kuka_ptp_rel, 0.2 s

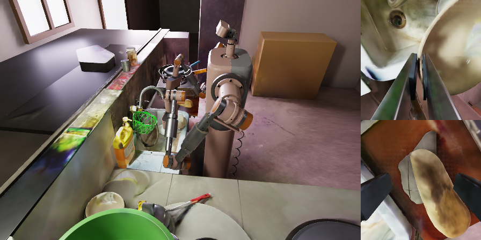R joints 120 -78 -82 -114 3 132 22, 390 -435 232, 20 -12 -97, -54 -84 0, 77. L joints -118 -90 156 -128 -35 114 -75, 300 70 268, 2 -33 -94, -24 -92 32, 5. Camera 92 1125 1059, 12 -82 -56, -99 -14 0

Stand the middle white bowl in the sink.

R: GRIP(78.0)
L: PTP_REL {A1 0.38, A2 0.00, A3 -0.16, A4 0.77, A5 0.64, A6 -0.42, A7 -0.22}
L: GRIP(0.0)
